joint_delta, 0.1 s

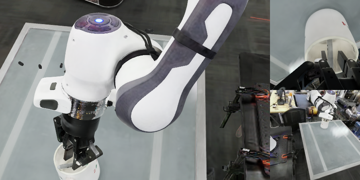R joints -12 31 28 -120 -2 163 -40, 618 216 99, 20 28 -94, -80 59 0, 27. Camera 438 462 719, 9 -59 -80, -99 -15 0

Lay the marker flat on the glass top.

R513520489514491507504499
